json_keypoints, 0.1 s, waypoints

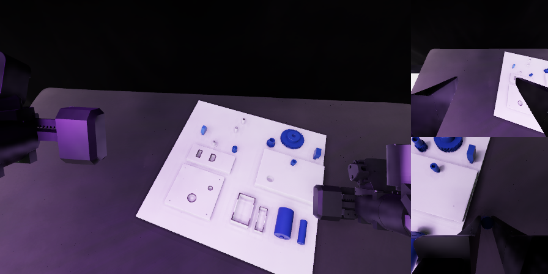R 350 -261 51, 47 -2 -88, -3 -100 0, 14. L 354 245 279, 77 -1 -64, -2 -100 0, 86. Camera 153 27 540, 58 4 -82, 6 -100 0
{"right": {"points": [293.2, -258.8, 157.1, 350.1, -243.8, 51.1, 349.0, -278.2, 51.2]}, "left": {"points": [261.6, 246.3, 356.0, 352.8, 191.7, 279.3, 354.9, 297.5, 279.3]}}

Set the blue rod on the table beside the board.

{"right": {"points": [293.6, -259.0, 149.3, 350.0, -245.4, 43.1, 349.1, -276.5, 43.2]}, "left": {"points": [261.6, 246.3, 356.0, 352.8, 191.6, 279.3, 354.9, 297.6, 279.4]}}
